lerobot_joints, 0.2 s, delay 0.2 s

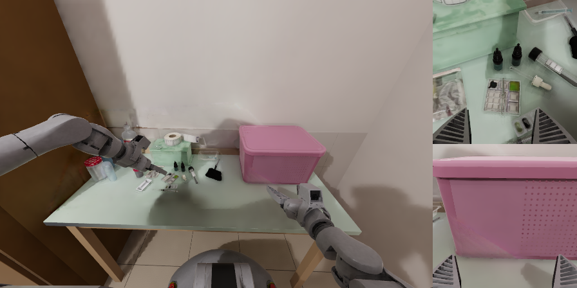R joints -114 0 5 -147 3 -34 3, 331 -256 118, 94 0 -34, 0 -100 0, 118. L joints 35 76 32 -108 -82 62 2, 450 320 113, 52 -23 -82, -40 -92 0, 80. Base. Camera -119 25 597, 86 0 -50, 0 -100 0
{"right_j1.pos": -113.6, "right_j2.pos": -0.3, "right_j3.pos": 5.4, "right_j4.pos": -147.4, "right_j5.pos": 2.8, "right_j6.pos": -33.9, "right_j7.pos": 3.2, "right_grip.pos": 99, "left_j1.pos": 35.1, "left_j2.pos": 76.2, "left_j3.pos": 32.4, "left_j4.pos": -107.7, "left_j5.pos": -81.7, "left_j6.pos": 61.6, "left_j7.pos": 2.2, "left_grip.pos": 67, "forward.pos": 0.0, "left.pos": 0.0, "turn_left.pos": 0.0}

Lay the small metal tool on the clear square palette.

{"done": true}
